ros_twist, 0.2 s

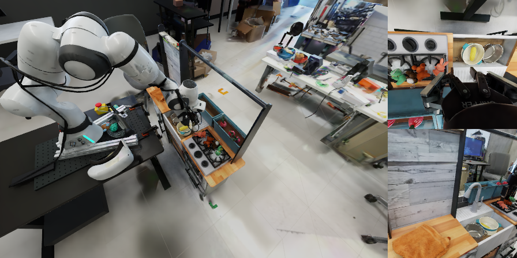R 596 -157 236, 5 8 -100, -7 99 8, 54. Camera 311 -704 995, 29 52 -81, 87 -49 -1

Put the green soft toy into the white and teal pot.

twist: {linear: {x: 0.064, y: -0.271, z: 0.015}, angular: {x: -0.22, y: -0.01, z: 0.08}}
gripper: {position: 0.054}
